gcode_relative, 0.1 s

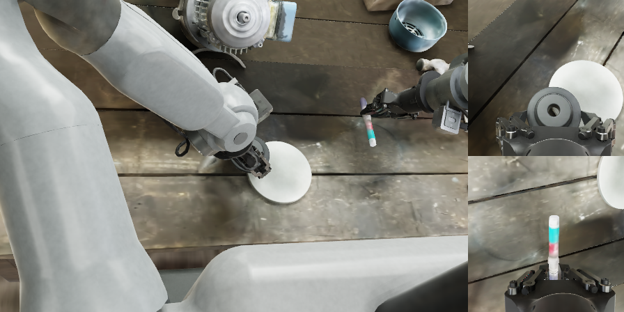R 473 -304 75, 33 17 -93, 15 96 23, 17. L 387 -31 50, 27 -38 -88, -83 -56 -1, 88. Camera 0 201 850, 42 -22 -88, -9 -98 20

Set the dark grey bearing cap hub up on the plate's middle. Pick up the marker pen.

T1 G91 G1 X0.2 Y1.1 Z2.7 A0.4 B0.0 C-0.2 S0.0
T2 G91 G1 X-2.7 Y-5.9 Z-0.8 A0.1 B0.0 C-0.5 S47.3
